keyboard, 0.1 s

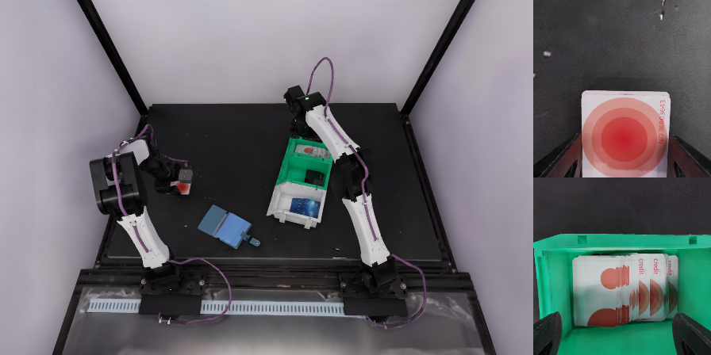R 140 849 679, 20 93 30, 95 -10 -30, 68. L -334 927 522, 33 94 1, -2 2 -100, 53. Camera 965, -1 86 51, 100 2 0

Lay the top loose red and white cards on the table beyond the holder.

L> f2 x5
